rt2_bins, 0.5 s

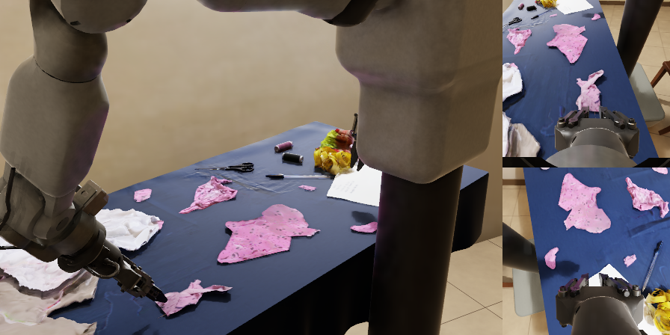R 256 -188 91, 9 37 -93, 97 -25 0, 23. L 216 388 41, -4 -65 -76, -100 9 -2, 22. Camera -498 880 625, 66 -65 -39, -70 -71 0

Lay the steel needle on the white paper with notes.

0 128 128 128 128 128 128 192 127 136 126 108 132 134 192
